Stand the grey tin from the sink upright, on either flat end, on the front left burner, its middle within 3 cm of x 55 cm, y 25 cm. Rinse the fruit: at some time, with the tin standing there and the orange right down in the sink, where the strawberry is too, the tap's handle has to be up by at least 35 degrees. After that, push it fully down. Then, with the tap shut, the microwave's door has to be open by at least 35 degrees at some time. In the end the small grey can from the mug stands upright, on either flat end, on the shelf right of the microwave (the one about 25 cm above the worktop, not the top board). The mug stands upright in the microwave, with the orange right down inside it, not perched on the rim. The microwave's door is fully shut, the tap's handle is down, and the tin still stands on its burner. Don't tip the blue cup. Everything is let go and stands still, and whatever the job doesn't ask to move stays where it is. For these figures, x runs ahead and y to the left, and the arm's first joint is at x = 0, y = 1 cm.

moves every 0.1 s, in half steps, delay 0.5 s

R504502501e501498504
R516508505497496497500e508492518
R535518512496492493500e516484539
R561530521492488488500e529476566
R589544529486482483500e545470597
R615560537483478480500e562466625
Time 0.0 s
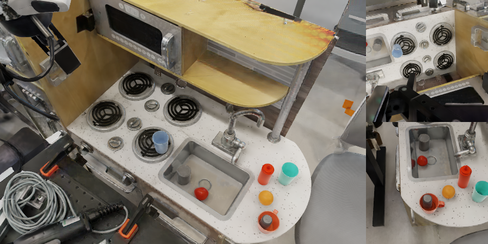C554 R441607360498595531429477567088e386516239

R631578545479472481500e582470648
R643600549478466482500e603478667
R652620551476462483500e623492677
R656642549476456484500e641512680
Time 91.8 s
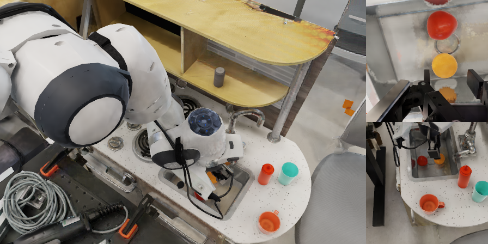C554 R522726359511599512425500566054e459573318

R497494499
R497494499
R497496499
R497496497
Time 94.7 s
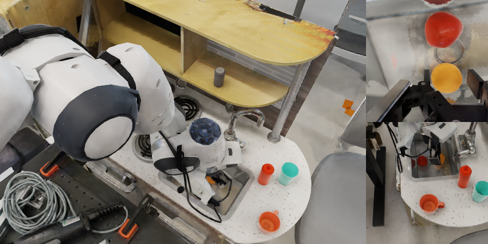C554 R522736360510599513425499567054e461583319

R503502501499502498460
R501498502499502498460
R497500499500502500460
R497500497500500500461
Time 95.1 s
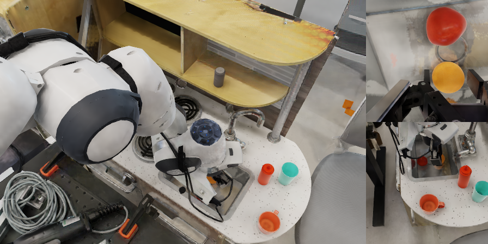C554 R523738361511599513425500566050e461584319

R497500497500500500461
hold
hold
hold
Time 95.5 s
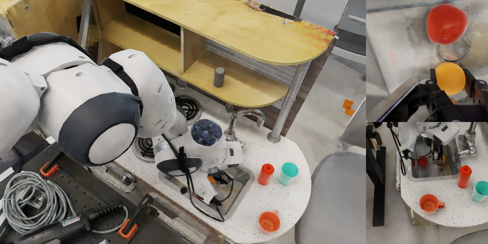C554 R524739361511598513425500566039e461586319

hold
R497464497
R497430497
R497386497
R495346497
R490326495
R482324489
R474368483495500506490
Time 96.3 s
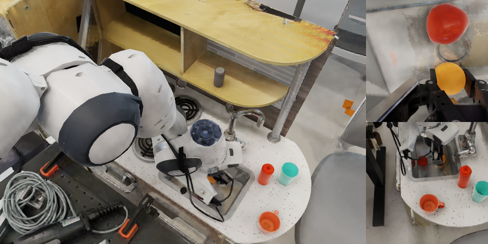C554 R524738361512598513425500566039e461583319

R469416481494500506490
R469456481494500506490
R474480483494500506490
R479486488495500506490
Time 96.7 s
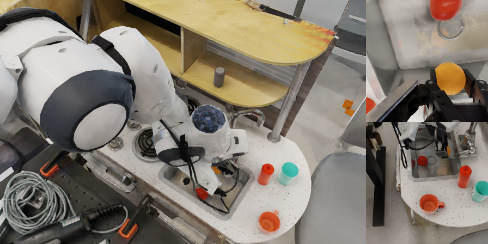C554 R527719363514598515425501566039e459571318

R486484490
R490482495
R493482498
R496486501
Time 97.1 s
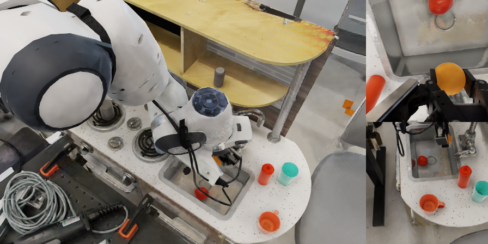C554 R526711362514598515425501566039e456562316

R496494501
hold
R500504500
R502506499
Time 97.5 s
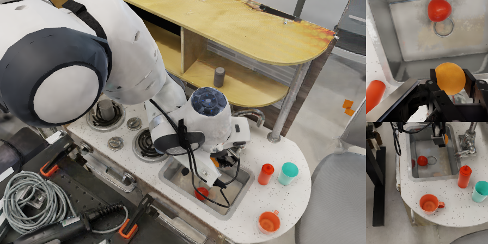C554 R524710361512598513425500566039e455560317

R503504501
R505504503
R505504503
R505504503
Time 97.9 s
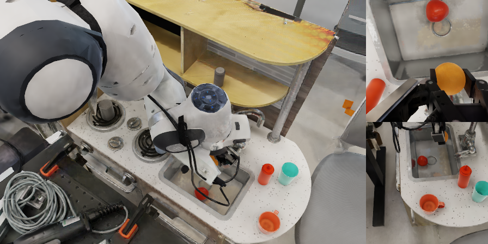C554 R523708361511599513425500566039e454558316

R505504503
R505504503
R504504501e503506501
R508506491e504506499
R510510480499498503490e506506498
R514512464e509506495
R516514451498496507490e512506492
R517516440501494510490e515506489
R517516434502492512490e519506486
R518516431506492513490e520508483
R518516431508492512490e523508480
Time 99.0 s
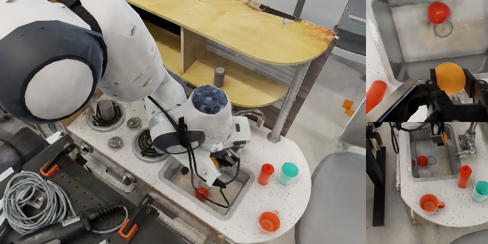C554 R524709358511599512425500567039e455559316

R519516433512490513490e523510480
R520514437516488510490e524510478
R524512442521488508490e524512478
R526508450525488505490e526510475
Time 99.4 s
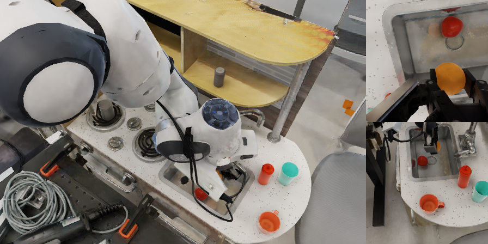C554 R526711348506599511425497566039e456559315

R530504457527488500490e526512475
R537500463530486495490e526510475
R542496468532486490490e524510476
R550492474534486483490e523510474
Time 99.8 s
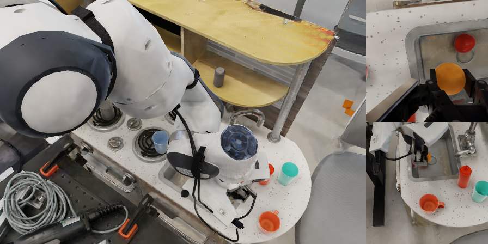C554 R528713337500599517423489563039e459559312

R558488478535488478490e523510474
R563482480533488473490e523510474
R567478481530488469490e521510474
R572476482527490466490e519510475
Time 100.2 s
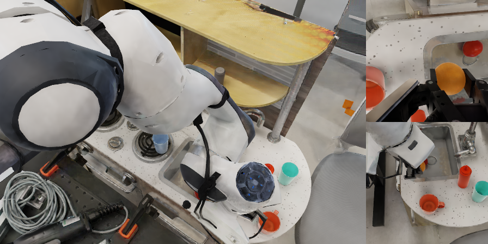C554 R532712329499596529420481557039e461560309

R572474482525492465490e518510478
R572472482522492464490e518510478
R568474483518492465490e517510480
R562476483515494468490e515510483
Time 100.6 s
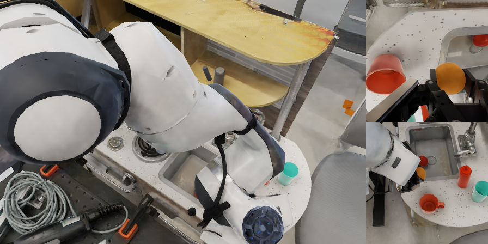C554 R540709325507589545416481551039e464561306

R554480485512496471490e514510485
R544484488509496476490e511510488
R533492492507496481490e510508491
R522498495504498486490e508508493
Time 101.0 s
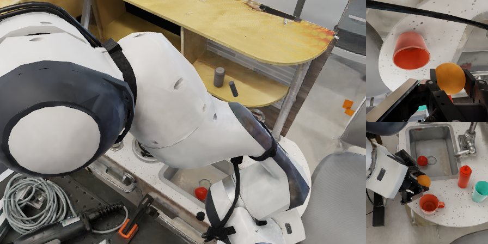C554 R548705322518582554413488547039e466561303

R516502497503498491490
R512504498502498493490
R510504497503498495490
R510504497
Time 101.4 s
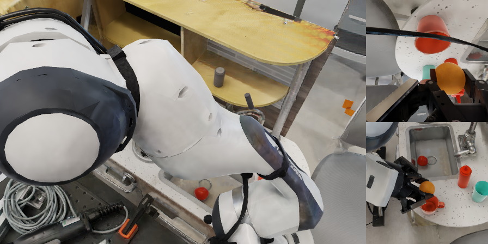C554 R555701320527576559411497545039e467561302

R510504497
R509504495
R506504498
hold
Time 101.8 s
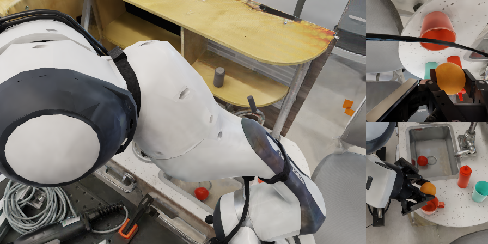C554 R556701320528575559411498545039e467561301

hold
R499498504
R499498504
hold
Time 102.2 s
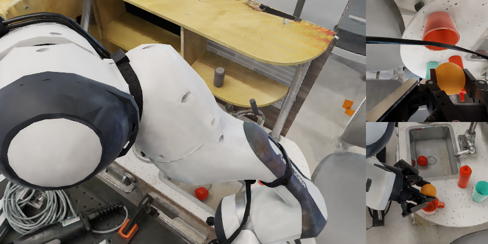C554 R557701319529574560410500544039e467562301

hold
hold
hold
R501518496
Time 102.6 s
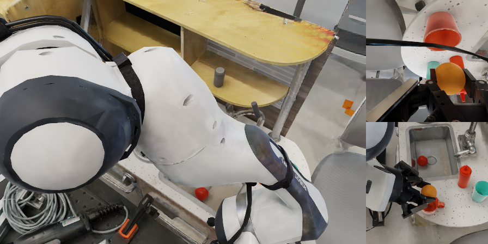C554 R557701320529574560410500544039e468563301

R501532496
R503544495
R503538497
R506538498
R508532500
R508528500
R506524498
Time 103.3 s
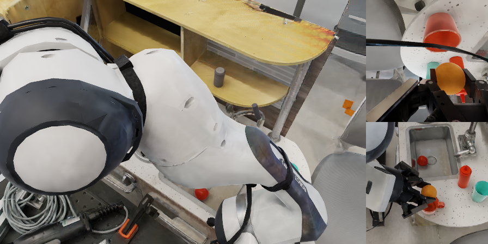C554 R557704320529574561410499545039e469564300

R506524498
R506524498
R504518501
R504516501
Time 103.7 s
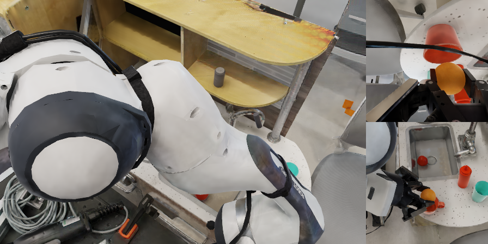C554 R557708319529574560411499545039e470567301

R504514501
R504512501
R504508501
R503506501
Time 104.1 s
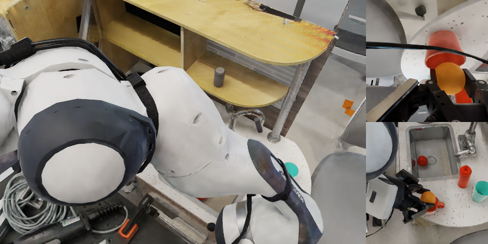C554 R557711319529574560411499545039e471570300

R503504501
R502504499
R502504499
R500504500499500498539
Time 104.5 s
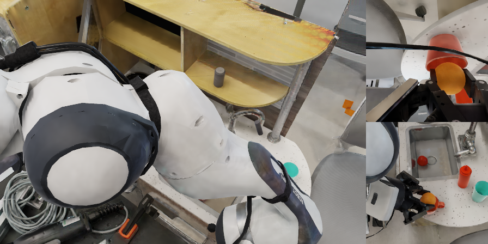C554 R558712319529574560411499545039e471571301

R500504500499500498539
R500502500500500500539
R500500500500500500530
R501500502500500500521
R500498500500500500511
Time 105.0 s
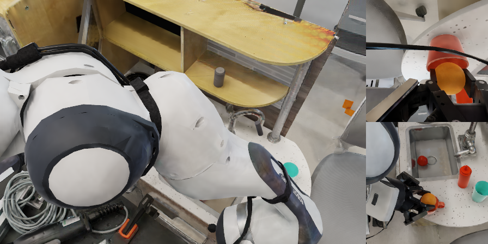C554 R558713319530574560411500545039e471572301

R498500501
hold
hold
hold
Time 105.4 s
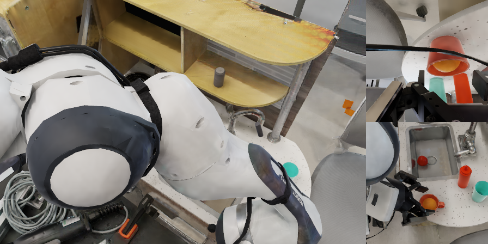C554 R558713319530574560411500545076e471572301

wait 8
R499516503
R499532504
R501538504
R506540505
R509532503
R512524505
R513514502
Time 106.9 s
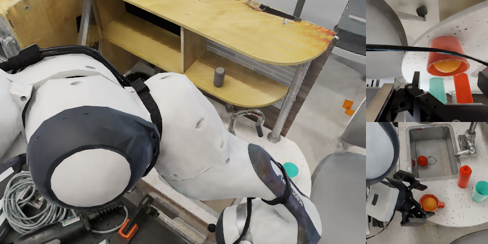C554 R558714319530574560411500545078e472573301

R513506502
R511502501
R511500501
R508500500500500500460
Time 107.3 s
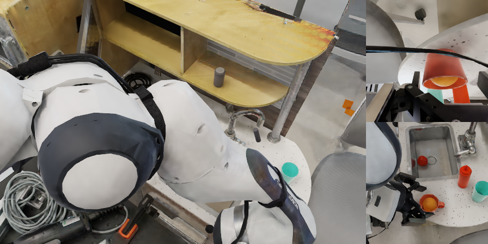C554 R557719320530574560411500545078e472576301

R505502496500500500460
R503502497500500500460
R501502497500500500460
R499502498500500500460
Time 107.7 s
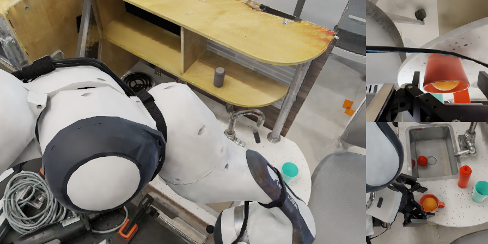C554 R558720320530574560410500544078e472578301

R497502499498500501460
R496502499498500501460
R496502499
R496502499
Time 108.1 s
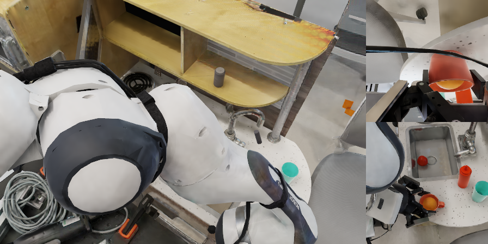C554 R559720320530574560411500545057e473578301

R497502499
R497502499
R497476499
R497448499
R496408499
R494372500
R491352499
R485346498
R479384498
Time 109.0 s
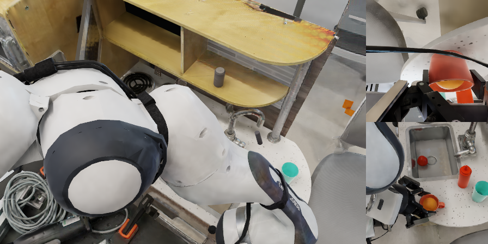C554 R559719320530574560410501545057e472576301

R473426500502502506490
R470462499500502506490
R474482496500502508490
R478486496500502506490
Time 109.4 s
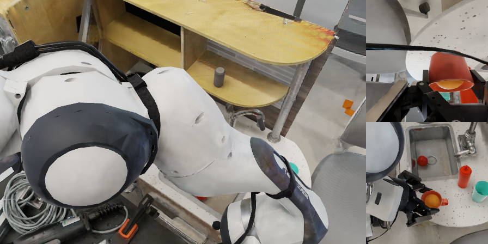C554 R562704320531574560410503543057e470568300

R483484499500502506490
R488482502
R492482502
R496486501
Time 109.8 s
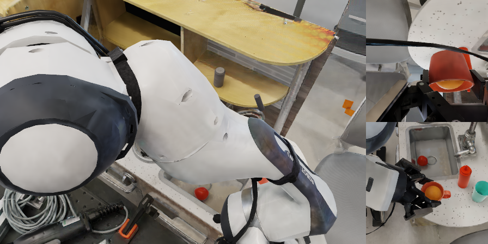C554 R560697320531574560410502543057e467560300

R498492501
hold
hold
R502504499
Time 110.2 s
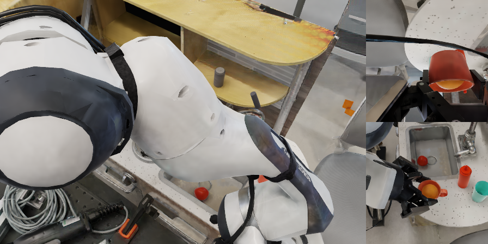C554 R559696320530575559410501544057e466559300

R503504501
R504504501
R504504501
R504504499
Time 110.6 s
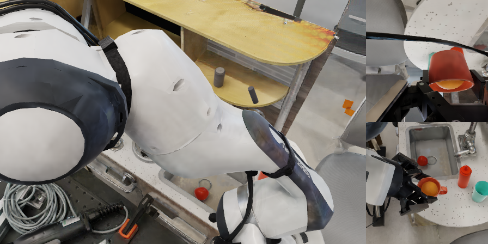C554 R558694320530575559410500545057e465557300

R504504499
R504504499
R484486516500498500490
R465468534500494500490
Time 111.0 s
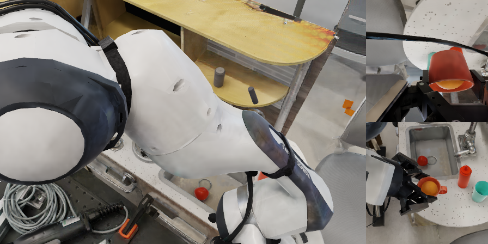C554 R558694320529575560410500544057e465556301

R436442558499490498490
R411418576499486498490
R395402586499486498490
R386394584497486499490
R384392578497486497490
R383394575497486497490
R393406565497488499490
R402420556497490499490
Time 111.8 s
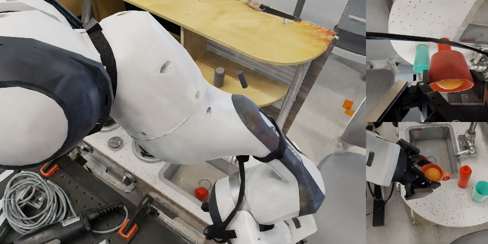C554 R550688330525574563408498539057e460550302

R411430551497494499490
R436452531
R437458533496498501490
R437462539
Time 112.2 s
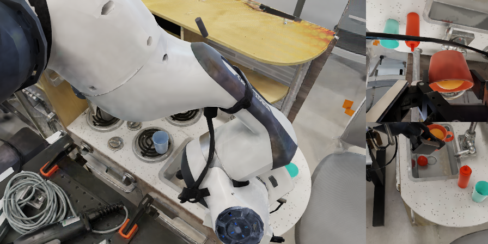C554 R536674343520574564405499531057e449538302

R429460548496498499490
R443466539
R440466542
R439468546
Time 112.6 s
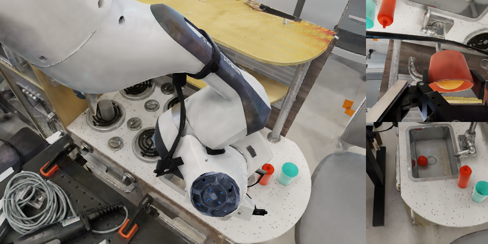C554 R526666351518573566404500527057e441530300

R433468555498502501490
R446474540
R445476545
R444478547499506498490
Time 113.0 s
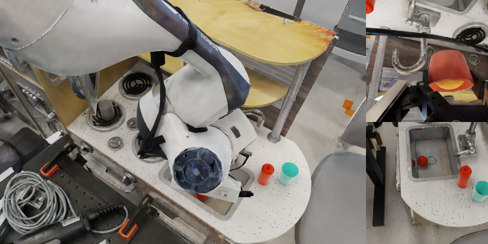C554 R518662358516574565403500524057e436527299

R434478556499506498490
R446482542497506497490
R444484543497504497490
R443482545497504497490
